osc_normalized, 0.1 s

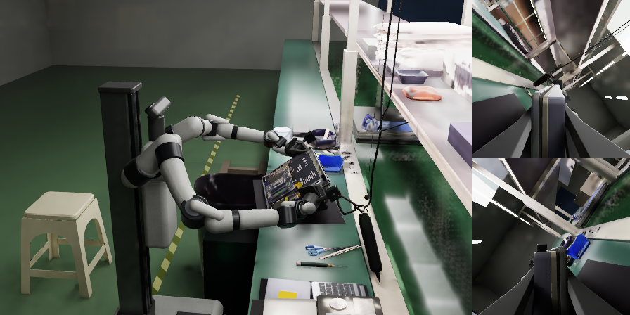R 632 -75 134, 36 89 27, 56 2 -83, 23. L 587 241 136, 56 -80 21, -54 -15 83, 24. Base. Camera 539 -1743 832, -12 93 -34, 99 12 0

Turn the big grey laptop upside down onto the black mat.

[0.030, 0.004, -0.051, -0.065, 0.052, -0.033, 1.00, 0.029, 0.005, -0.048, 0.028, 0.064, 0.052, 1.00, 0.000, 0.000, 0.000]
